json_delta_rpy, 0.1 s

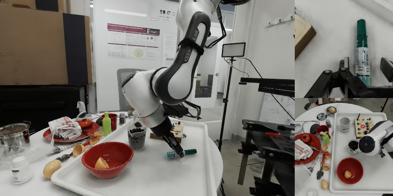R 440 -28 28, -44 -36 -82, -64 76 0, 51. Camera 350 484 336, 39 -90 -19, -91 -41 2

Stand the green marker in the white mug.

{"arm": {"grip": 0.63}}
